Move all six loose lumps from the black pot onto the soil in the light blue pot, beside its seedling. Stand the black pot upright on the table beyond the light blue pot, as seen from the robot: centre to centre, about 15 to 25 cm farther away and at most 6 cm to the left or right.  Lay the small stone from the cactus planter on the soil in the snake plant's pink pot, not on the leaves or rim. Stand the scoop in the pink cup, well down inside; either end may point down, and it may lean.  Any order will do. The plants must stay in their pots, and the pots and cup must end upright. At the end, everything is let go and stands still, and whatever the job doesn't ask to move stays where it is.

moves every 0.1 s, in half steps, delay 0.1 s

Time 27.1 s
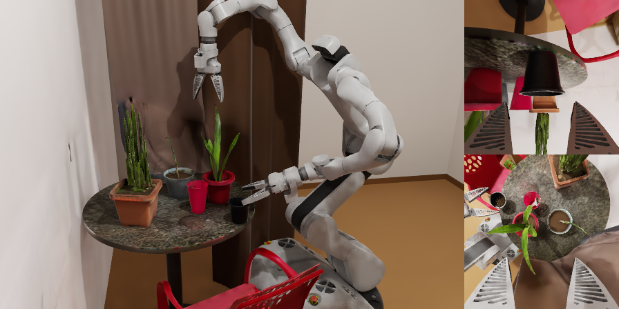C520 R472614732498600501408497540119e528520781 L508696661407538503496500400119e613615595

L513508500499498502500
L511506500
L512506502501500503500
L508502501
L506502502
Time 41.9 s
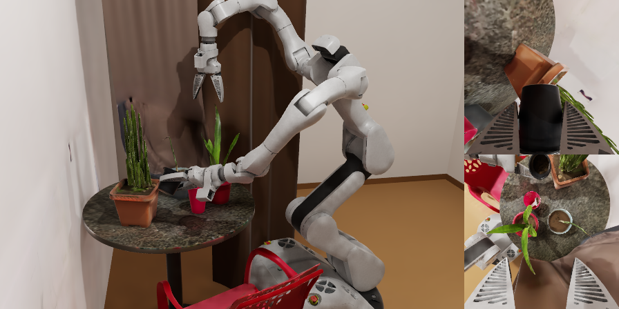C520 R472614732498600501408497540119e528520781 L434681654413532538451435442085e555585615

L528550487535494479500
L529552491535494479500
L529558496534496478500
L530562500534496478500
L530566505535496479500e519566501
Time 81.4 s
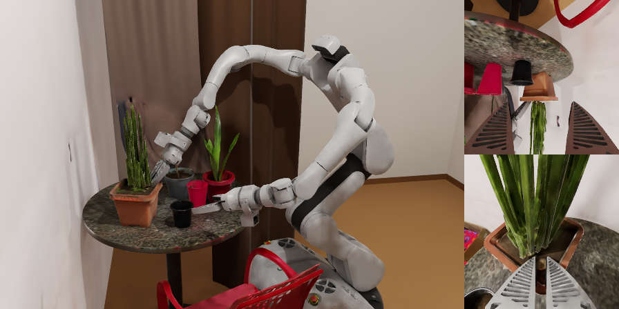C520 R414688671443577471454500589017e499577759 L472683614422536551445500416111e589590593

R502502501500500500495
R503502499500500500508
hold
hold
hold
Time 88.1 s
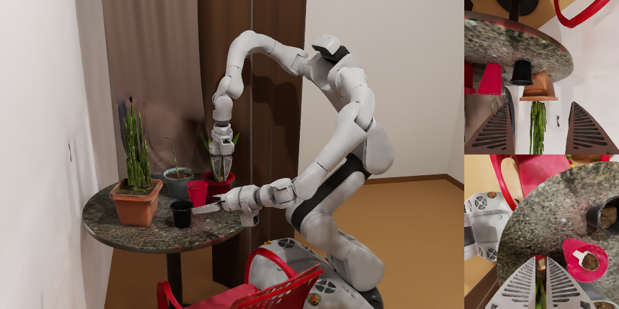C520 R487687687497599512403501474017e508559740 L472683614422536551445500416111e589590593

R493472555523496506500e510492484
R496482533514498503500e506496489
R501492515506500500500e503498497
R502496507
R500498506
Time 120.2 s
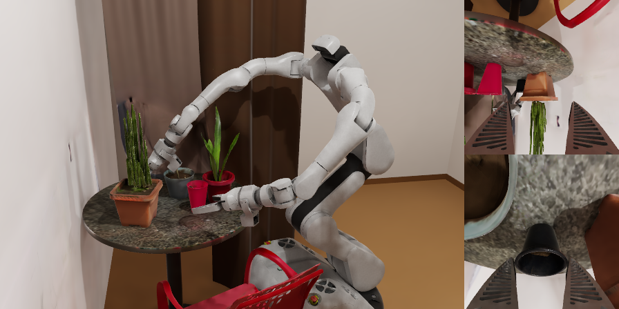C520 R394705706442581504493500400101e502598752 L472683614422536551445500416112e589590593

R500500500502498501514
R500500500500498500511
R499500502500500500507
R497496503
R497496503
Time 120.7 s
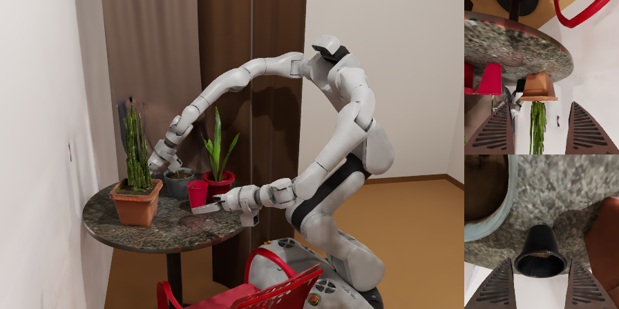C520 R394706705442581503494500400111e502597752 L472683614422536551445500416112e589590593

hold
R500486500
R500474500
R495466502
R495470502
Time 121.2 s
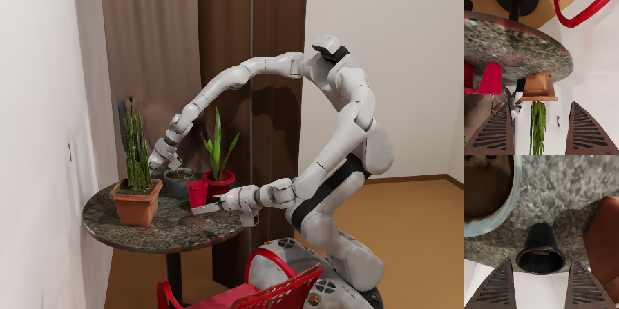C520 R395703705442581504494500400111e501594752 L472683614422536551445500416112e589590593

R496470500
R497468501
R497466501
R496466499
R496466499
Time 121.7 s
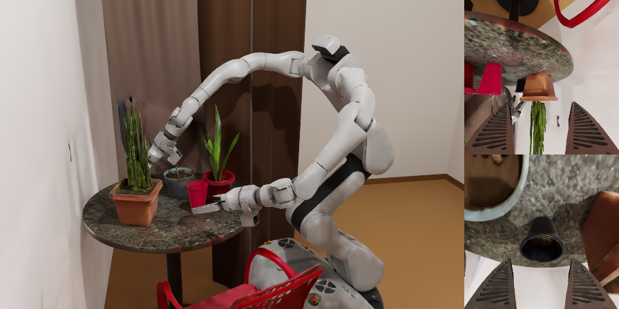C520 R394696706442581504494501400111e500588754 L472683614422536551445500416112e589590593

R498472499
R500472500
R501470498
R499468497
R499472497
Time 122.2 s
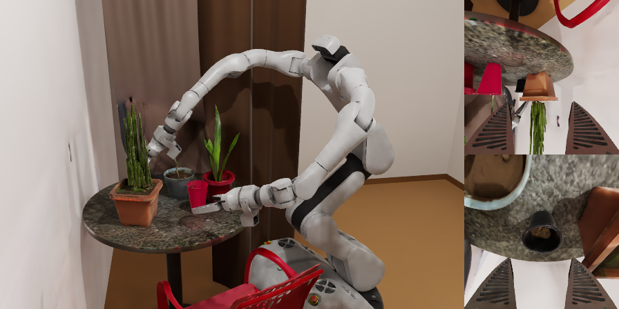C520 R394689706441581504494501400111e500582755 L472683614422536551445500416112e589590593

R503486499
R503496499
hold
hold
hold
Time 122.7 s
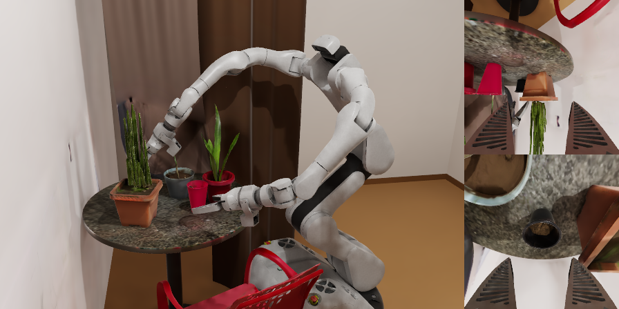C520 R394687706441581504494500400111e500580756 L472683614422536551445500416112e589590593

hold
hold
hold
hold
hold
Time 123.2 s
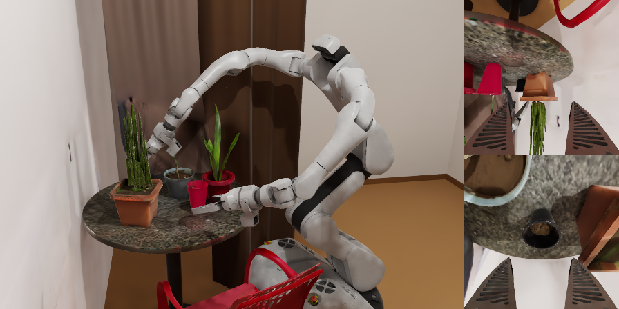C520 R394687706441581504494500400111e500580756 L472683614422536551445500416112e589590593

hold
hold
hold
hold
hold
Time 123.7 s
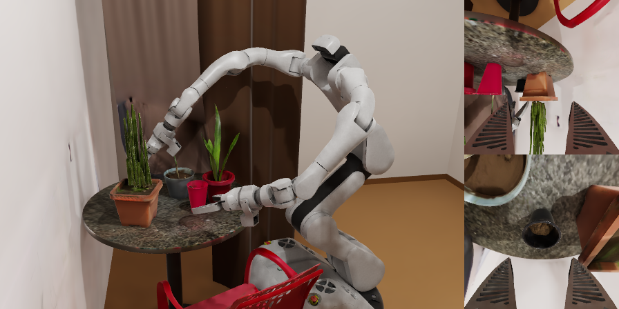C520 R394687706442581504494500400111e500580756 L472683614422536551445500416112e589590593

done
